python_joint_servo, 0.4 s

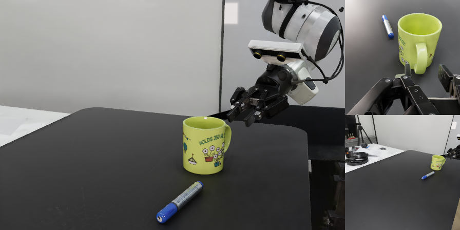R joints -57 62 -15 -76 55 80 28, 378 -428 82, 44 79 -42, 87 -49 -1, 45. Camera 264 328 316, 32 -90 -29, -94 -34 0
arm.servo_j([-1.003, 1.085, -0.263, -1.327, 0.966, 1.401, 0.488])
arm.gripper.move(0.045)

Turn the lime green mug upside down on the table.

arm.servo_j([-0.960, 1.093, -0.232, -1.402, 0.988, 1.488, 0.455])
